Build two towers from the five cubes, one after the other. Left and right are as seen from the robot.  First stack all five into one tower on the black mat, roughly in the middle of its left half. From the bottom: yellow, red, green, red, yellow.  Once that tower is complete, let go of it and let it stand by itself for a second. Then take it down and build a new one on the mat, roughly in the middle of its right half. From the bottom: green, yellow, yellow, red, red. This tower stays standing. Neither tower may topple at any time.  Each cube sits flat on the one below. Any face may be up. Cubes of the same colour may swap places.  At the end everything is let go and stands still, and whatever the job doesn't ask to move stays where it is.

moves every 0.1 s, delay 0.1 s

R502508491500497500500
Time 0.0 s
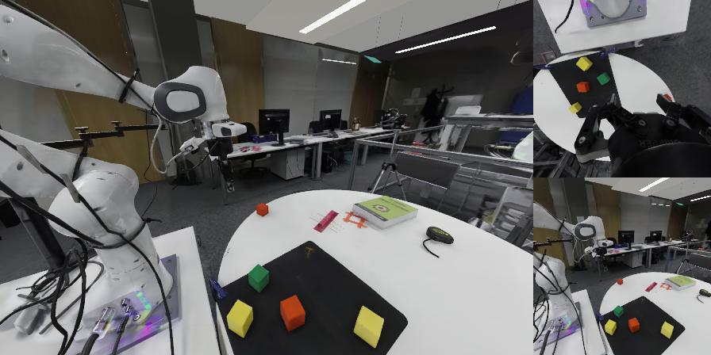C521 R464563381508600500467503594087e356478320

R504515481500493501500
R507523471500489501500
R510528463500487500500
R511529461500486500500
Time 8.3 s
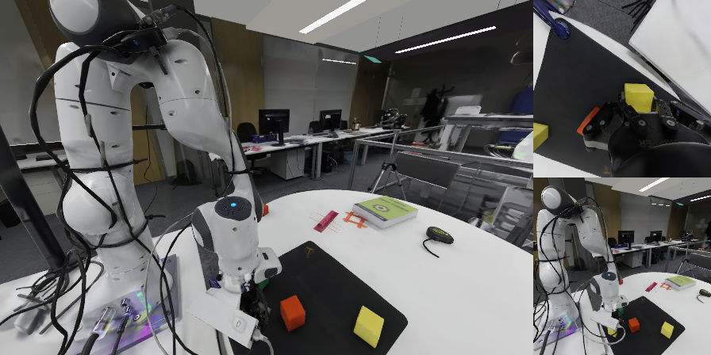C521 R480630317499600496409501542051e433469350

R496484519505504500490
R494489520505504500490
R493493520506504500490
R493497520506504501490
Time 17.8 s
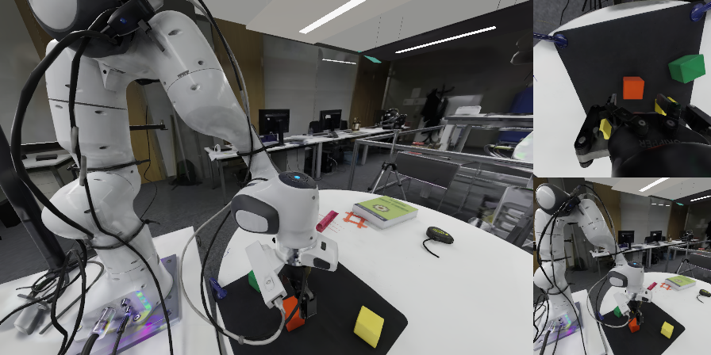C521 R511619325500600502463499593087e435469345

R501504496
R501503496
R502503497
R502503498
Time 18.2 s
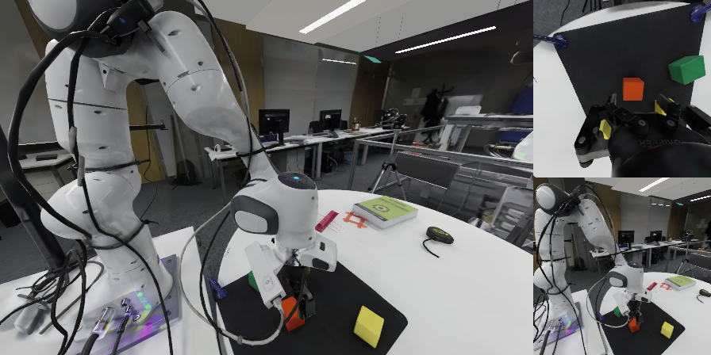C521 R510619325500600501463499593087e435469344

R502503498
R503502499
R503501499
R503500500
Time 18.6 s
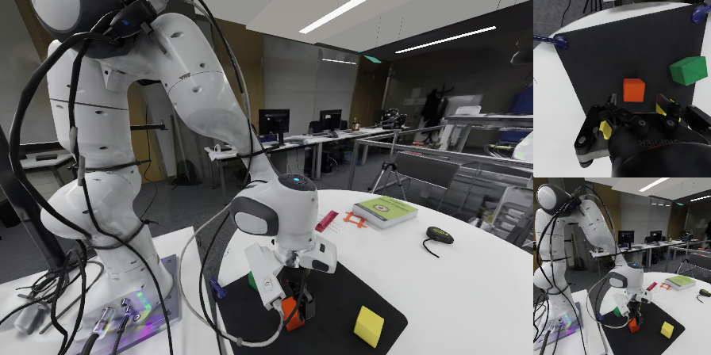C521 R510620324500600501463499593087e436470345

R502500500
R501499501
hold
hold
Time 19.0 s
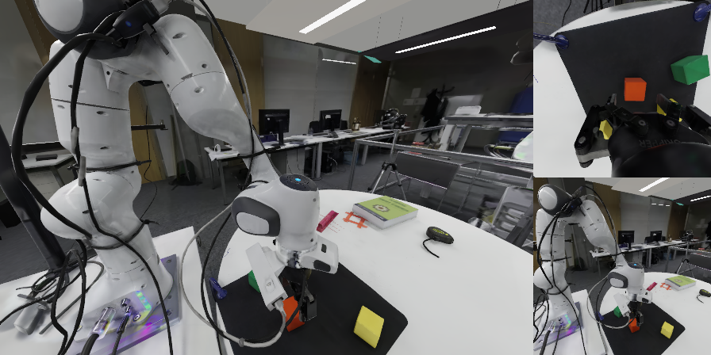C521 R511620324500600500463500593087e437470345

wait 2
R499508502
R499516503
R500528502
R501537500
R502535496500500500492
R503530495500500500492
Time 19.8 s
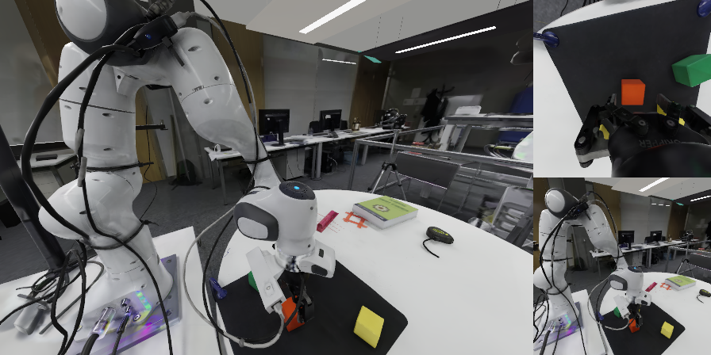C521 R510627326499600501463499593086e441472347

R504520495500500499480
R504511496500500498487
R504504496500500498478
R503500497501500498488
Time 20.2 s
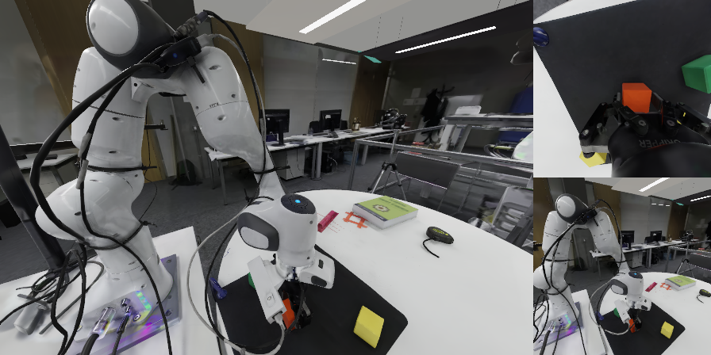C521 R510633325498600500463500593066e447476348

R503498497501500498473
R502498498501500498483
R501497498501500499460
R501497499501500499460
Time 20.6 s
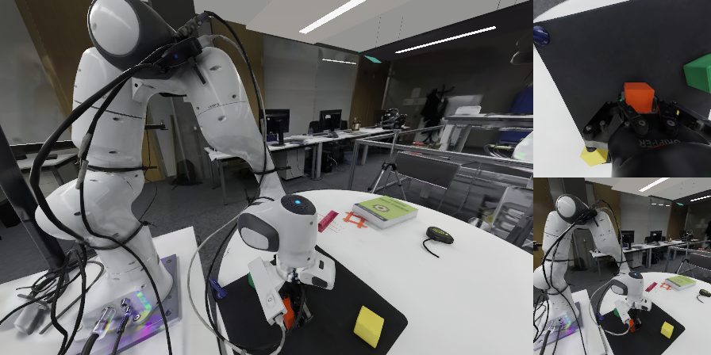C521 R511633325499600500464500593051e447477348

R501484500501499499460
R501471501501499499460
R502451509
R500434519501498500490
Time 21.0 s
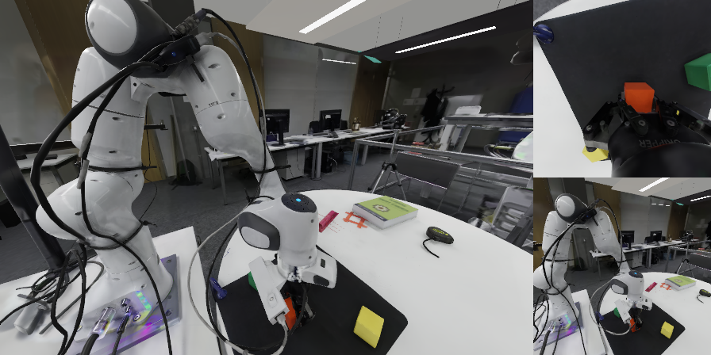C521 R512631324500600499462501593051e445475348

R498438534502497500490
R495448544503496501490
R492461548503495501490
R489476535502497502490
